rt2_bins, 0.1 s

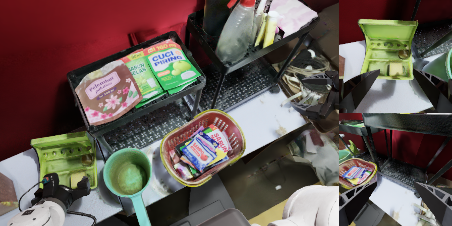R 260 -507 235, 70 42 -58, 52 -86 0, 89. L 340 222 104, 54 -15 -83, -23 -97 2, 90. Camera 102 -2 907, 36 -17 -92, -42 -91 0

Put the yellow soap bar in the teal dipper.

0 128 128 128 128 128 128 1 125 128 125 129 131 129 0
